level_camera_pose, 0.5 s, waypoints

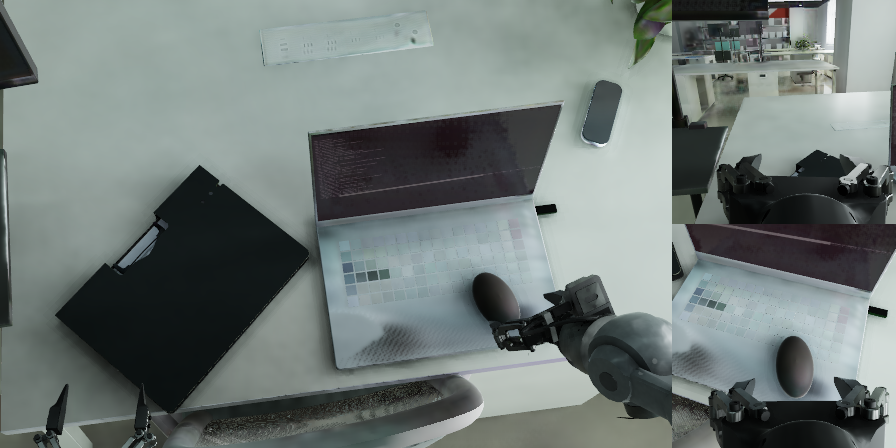R 259 1142 334, -21 88 43, 90 0 44, 89. L -277 998 194, -2 25 97, 100 2 2, 89. Camera 1247, 0 93 38, 100 0 0
R565785333479588543590500544089 L431749299498525597600502502089

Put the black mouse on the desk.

R561805343480590538589501545089
